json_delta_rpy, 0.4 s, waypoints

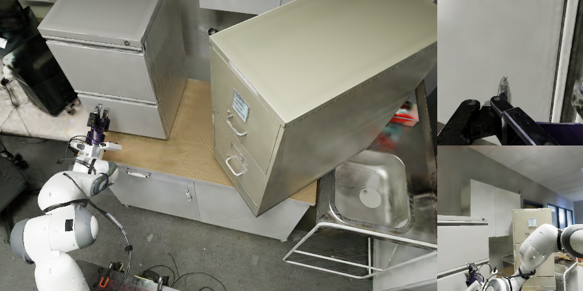R 748 281 354, 91 6 42, 42 3 -91, 70. Camera 96 -424 1420, 49 14 -86, 28 -96 0

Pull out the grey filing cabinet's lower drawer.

{"arm": {"position": {"x": 14.5, "y": 13.9, "z": -3.4}, "rotation": {"roll": -0.5, "pitch": -0.1, "yaw": 1.5}, "grip": 0.80}}
